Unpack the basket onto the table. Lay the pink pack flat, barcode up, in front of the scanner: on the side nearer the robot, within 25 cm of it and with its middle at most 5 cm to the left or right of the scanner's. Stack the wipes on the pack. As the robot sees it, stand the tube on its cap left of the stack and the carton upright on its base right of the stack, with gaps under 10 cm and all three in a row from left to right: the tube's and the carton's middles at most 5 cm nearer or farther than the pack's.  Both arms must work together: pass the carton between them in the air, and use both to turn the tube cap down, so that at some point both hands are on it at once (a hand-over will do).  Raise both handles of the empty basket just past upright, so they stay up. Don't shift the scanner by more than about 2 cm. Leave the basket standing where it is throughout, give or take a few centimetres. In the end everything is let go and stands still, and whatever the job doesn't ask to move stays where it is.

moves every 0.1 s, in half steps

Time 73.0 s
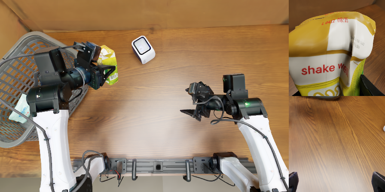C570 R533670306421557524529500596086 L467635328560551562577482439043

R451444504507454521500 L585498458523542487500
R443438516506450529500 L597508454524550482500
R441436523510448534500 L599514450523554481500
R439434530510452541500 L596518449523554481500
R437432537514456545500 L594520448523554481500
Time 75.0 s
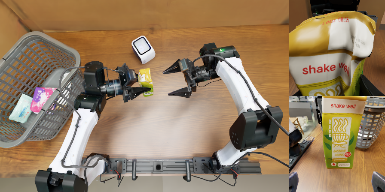C570 R515655318404521482482500598086 L500651317596519522522498403043

L513490481500508497500
L512490483500508497500
L512490483500508497500
L509490485502506499500
L507492489
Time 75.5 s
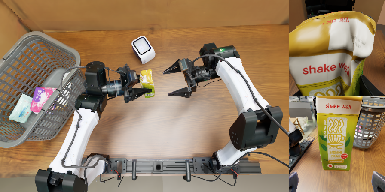C570 R515655318404521482482501598086 L501651316597518519519498402043

L502492493
L501492494
L499492496
L499494498
hold
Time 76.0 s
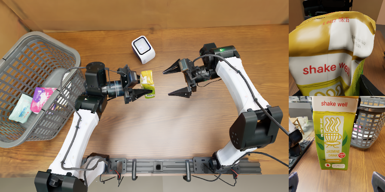C570 R515655318404521482482501598086 L502650315597518518519498402043

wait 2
R471504493494502499500
R446506485490502498500
R448502462469502494500
R455498454458502490500
R463506468465504492500
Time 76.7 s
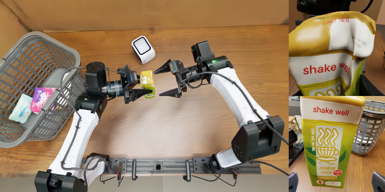C570 R506655318404519482481494598086 L502650315597518518519498402043

R464514472471504490500
R477512472472506492500
R481508477478506492500
R484506477482504494500
R482506478485502494500
